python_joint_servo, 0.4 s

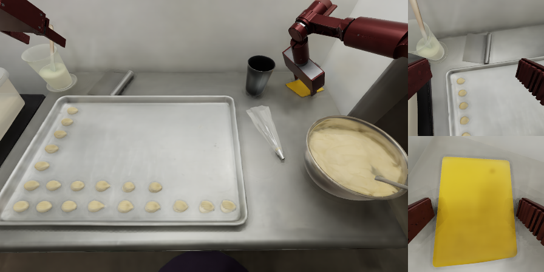R joints 23 88 -38 -34 90 77 101, 803 -404 19, 26 -50 -82, -92 -40 -5, 91. L joints -54 34 16 -105 -91 73 -42, 664 413 272, 56 -8 -82, -14 -99 0, 92. Base. Head 0 54. Camera 182 1 534, 58 0 -82, 0 -100 0
right.servo_j([0.408, 1.537, -0.659, -0.587, 1.571, 1.340, 1.765])
right.gripper.move(0.091)
left.servo_j([-0.943, 0.589, 0.275, -1.834, -1.584, 1.277, -0.726])
left.gripper.move(0.092)
base.move(0.000, 0.000, 0.000)
head.move(0.000, 0.947)

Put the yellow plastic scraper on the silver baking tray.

right.servo_j([0.376, 1.575, -0.648, -0.489, 1.574, 1.374, 1.699])
right.gripper.move(0.092)
